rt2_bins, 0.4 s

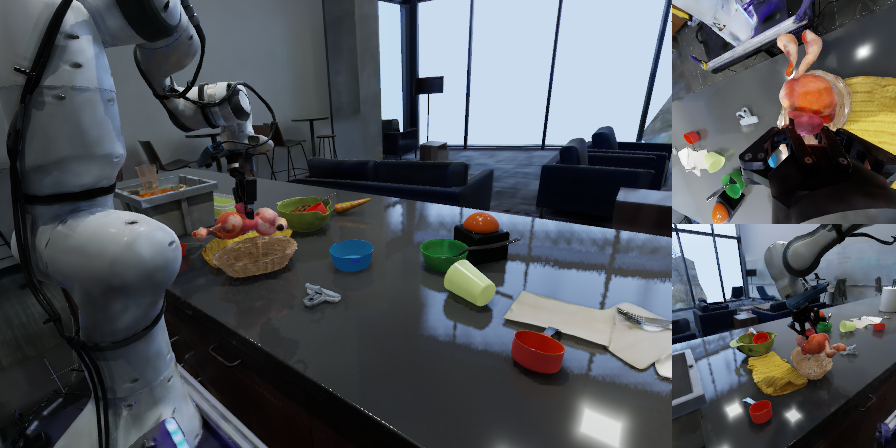R 396 236 154, -26 -31 -92, 23 90 -37, 30. Camera -110 -521 436, 70 62 -34, 64 -76 -7

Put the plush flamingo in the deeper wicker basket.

0 130 129 94 127 127 128 255
